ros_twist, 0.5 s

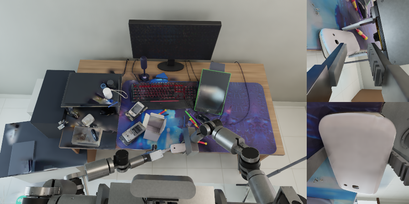R 410 -137 15, -2 28 -96, -99 -13 -1, 62. L 374 -38 79, 46 -82 -32, -18 -44 88, 22. Camera -44 12 1402, 48 3 -87, 4 -100 -1

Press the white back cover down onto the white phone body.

right_twist: {linear: {x: 0.000, y: 0.000, z: 0.000}, angular: {x: 0.00, y: 0.00, z: 0.00}}
right_gripper: {position: 0.059}
left_twist: {linear: {x: 0.010, y: -0.025, z: -0.020}, angular: {x: 0.44, y: -0.50, z: -0.23}}
left_gripper: {position: 0.020}
